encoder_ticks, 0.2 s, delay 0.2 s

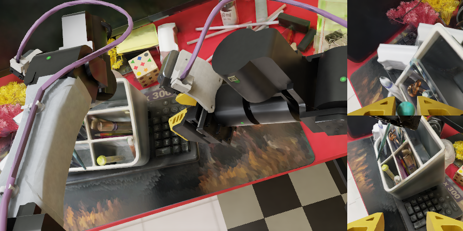R joints 63 70 56 -13 3 0, 191 96 259, 46 77 -45, 86 -51 2, 29. L joints -10 79 67 -59 -52 -44, 297 328 223, 34 74 -57, 75 -58 -31, 12. Camera -110 45 735, 53 11 -84, -21 -94 -26
2763,2844,2685,1903,2087,2049,29,1931,2947,2811,1377,1451,1545,12

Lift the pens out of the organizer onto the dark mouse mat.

2763,2844,2685,1903,2087,2049,28,1928,2969,2760,1415,1552,1525,0
